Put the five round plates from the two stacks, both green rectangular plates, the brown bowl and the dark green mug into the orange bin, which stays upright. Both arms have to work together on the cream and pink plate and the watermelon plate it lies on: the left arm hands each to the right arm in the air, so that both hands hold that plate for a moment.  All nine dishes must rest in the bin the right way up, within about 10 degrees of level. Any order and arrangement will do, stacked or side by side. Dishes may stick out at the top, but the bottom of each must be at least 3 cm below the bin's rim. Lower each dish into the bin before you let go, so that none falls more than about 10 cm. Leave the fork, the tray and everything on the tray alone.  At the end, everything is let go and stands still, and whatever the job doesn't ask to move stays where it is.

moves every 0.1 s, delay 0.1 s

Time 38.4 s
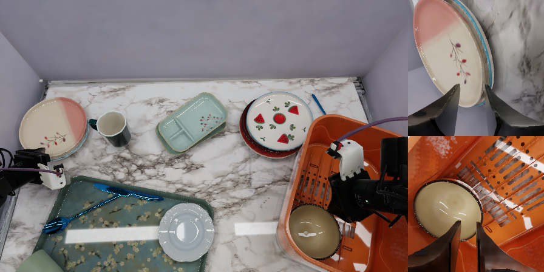C563 R570653286471590533585509551019 L382682327528564571502574433032

R479476523506477492512
R480478524507477492512
R488486516505484493509
R488488518505483493500
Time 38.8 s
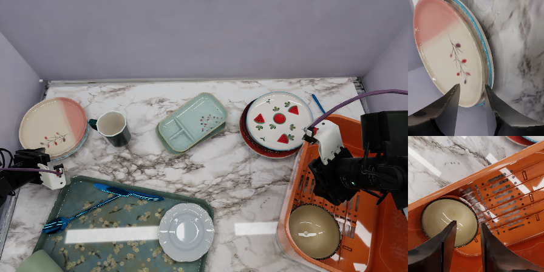C563 R562646295467588533571500570031 L382682327528564571502574433032

R487489521506482493500
R481487529508479492500
R477489532510477492500
R477493532511476492500
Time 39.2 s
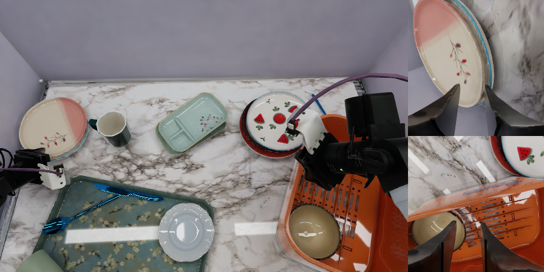C563 R555643303464587534556492582031 L382682327528564571502574433032

R478496532512476492500
R477498534513476492500
R475500536514476493500
R473502537515476494500
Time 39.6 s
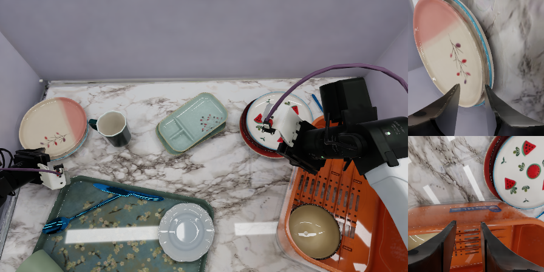C563 R547643312461586533534481592031 L382682327528564571502574433032

R473503537516476494500
R472505536516476495500
R470506536517475495500
R469508535517475496500
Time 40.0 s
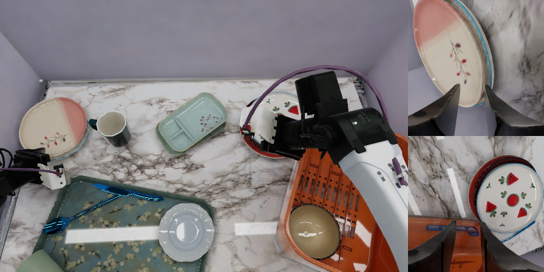C563 R539647320457584532511469595031 L382682327528564571502574433032

R468510534518475496500
R467511533518476496500
R466512532519476496500
R465516531518476496500
